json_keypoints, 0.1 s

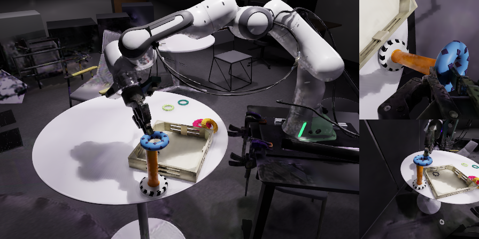R 608 326 216, -48 55 -69, -43 54 72, 27. Camera 405 1069 741, 11 -84 -53, -99 -13 0
{"arm": {"points": [664.9, 260.6, 298.4, 617.9, 313.5, 198.6, 597.4, 338.9, 233.0]}}

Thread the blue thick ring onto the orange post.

{"arm": {"points": [671.5, 273.2, 302.0, 619.7, 336.0, 212.6, 607.9, 350.2, 234.0]}}
